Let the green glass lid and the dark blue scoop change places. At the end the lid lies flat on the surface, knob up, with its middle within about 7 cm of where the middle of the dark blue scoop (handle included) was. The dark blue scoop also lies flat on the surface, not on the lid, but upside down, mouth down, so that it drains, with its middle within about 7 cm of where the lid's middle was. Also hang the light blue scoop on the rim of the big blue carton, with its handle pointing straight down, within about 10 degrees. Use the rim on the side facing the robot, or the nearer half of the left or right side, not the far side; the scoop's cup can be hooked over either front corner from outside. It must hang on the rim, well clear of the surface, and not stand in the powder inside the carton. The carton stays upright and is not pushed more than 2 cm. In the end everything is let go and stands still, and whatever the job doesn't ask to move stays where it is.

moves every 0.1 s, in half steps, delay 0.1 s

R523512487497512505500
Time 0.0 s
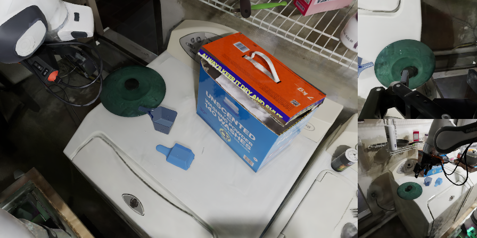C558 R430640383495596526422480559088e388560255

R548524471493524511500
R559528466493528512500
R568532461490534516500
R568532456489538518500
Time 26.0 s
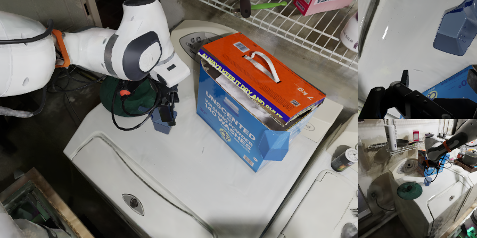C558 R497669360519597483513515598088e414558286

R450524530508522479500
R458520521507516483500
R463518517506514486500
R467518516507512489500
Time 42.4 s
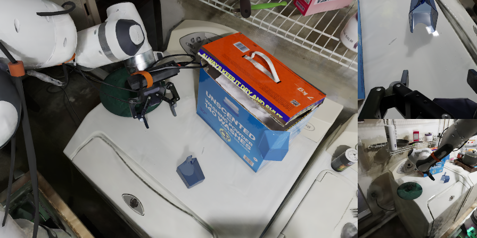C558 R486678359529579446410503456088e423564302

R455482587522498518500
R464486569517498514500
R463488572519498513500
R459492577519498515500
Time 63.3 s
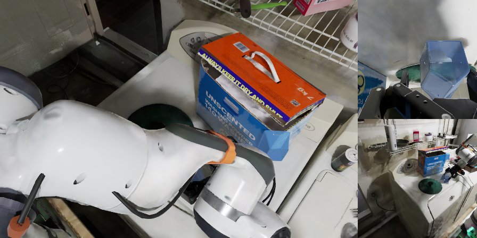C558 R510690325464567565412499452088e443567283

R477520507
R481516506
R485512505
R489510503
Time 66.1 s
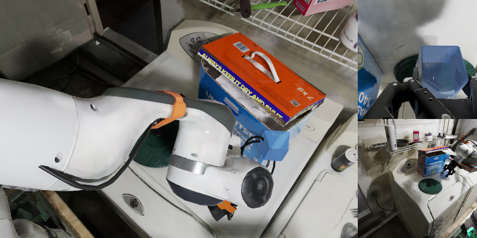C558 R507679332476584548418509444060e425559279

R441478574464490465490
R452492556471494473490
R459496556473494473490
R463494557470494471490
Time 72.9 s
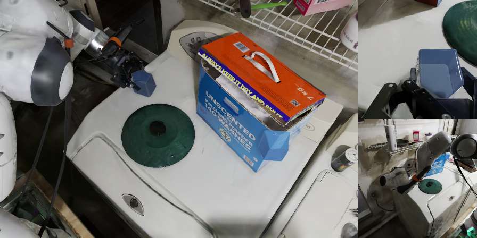C558 R469693411572562469461500408068e425585332

R499500496500500500512
hold
hold
hold
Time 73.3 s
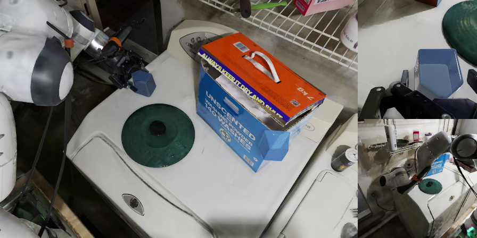C558 R469693411572562469461499408088e425584332

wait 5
R485484505
R469466507
R455446509
R447434510
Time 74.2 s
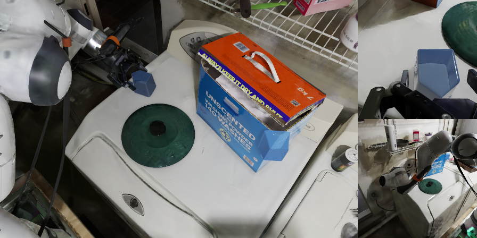C558 R467690411573562470461500408088e424583331

R447420512
R450410515
R456398522497502505500
R462390528495502506500
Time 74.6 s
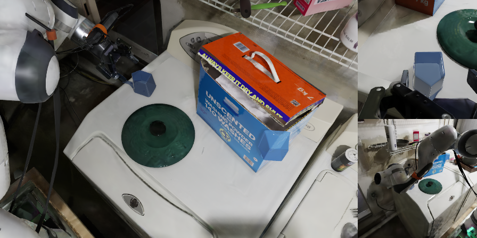C558 R460679413574561471462502408088e421579328

R473420523496502507500
R482456516496502507500
R490488509496502507500
R493506506495504506500
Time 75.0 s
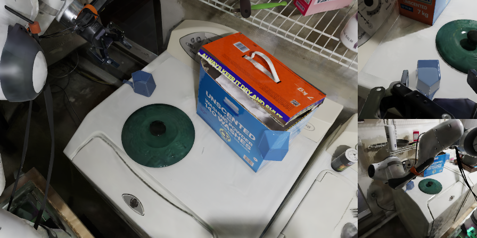C558 R457666415574561471462503408088e418576326

R493508506495504506500
R493510506495504506500
R494508508495502506500
R497506509
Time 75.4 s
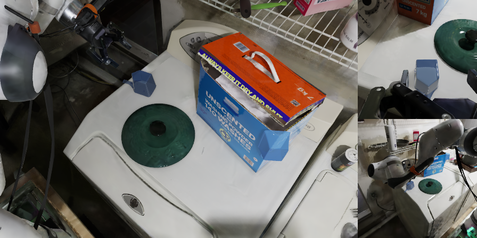C558 R457666415573562470461501408088e418577326

R498504507
R499502504
hold
hold
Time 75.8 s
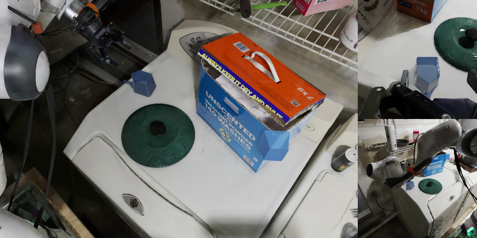C558 R456667416572562469461499408088e418578328

hold
hold
hold
hold
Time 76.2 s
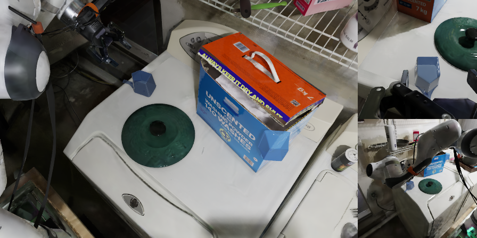C558 R456667416572562469461499408088e418578328

hold
hold
hold
hold
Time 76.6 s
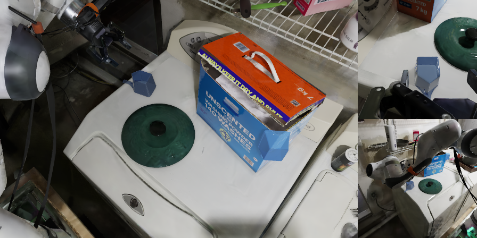C558 R456667416572562469461499408088e418578328

hold
hold
hold
hold
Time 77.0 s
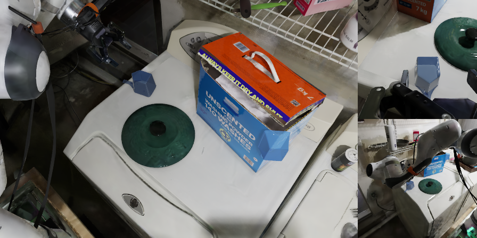C558 R456667416572562469461499408088e418578328

done
